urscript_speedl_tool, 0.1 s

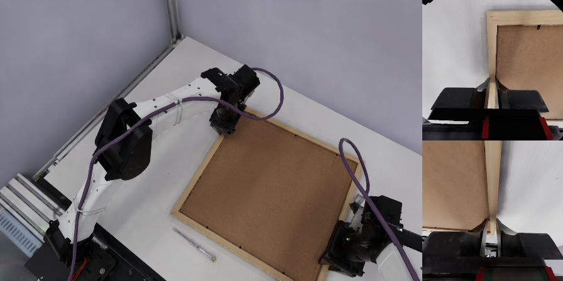R 290 732 37, -5 100 7, 85 8 -51, 21. L 42 729 401, 13 96 23, 87 0 -50, 15. Camera 756, 0 89 45, 100 0 0

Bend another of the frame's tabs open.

speedl(in_tool([-0.001, 0.004, -0.014, 0.67, 0.01, 0.02]), a=5) # right
rq_move(255) # right
speedl(in_tool([0.000, 0.000, 0.000, 0.00, 0.00, 0.00]), a=5) # left
rq_move(255) # left
